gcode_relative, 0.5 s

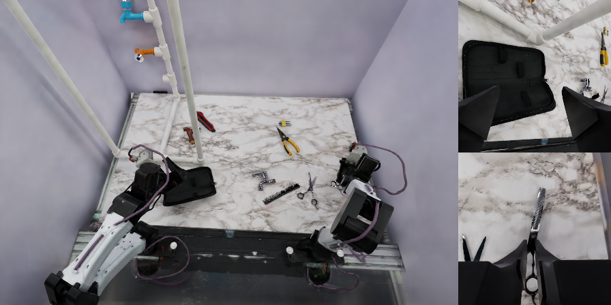R 308 -442 53, 73 -13 -67, -17 -99 1, 12. L 221 220 154, 81 -13 -57, 25 -80 54, 88. Camera -182 -9 999, 52 3 -85, 4 -100 -1

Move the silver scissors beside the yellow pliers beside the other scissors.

T1 G91 G1 X-33.1 Y6.9 Z-13.3 A0.0 B-0.2 C4.5 S0.0
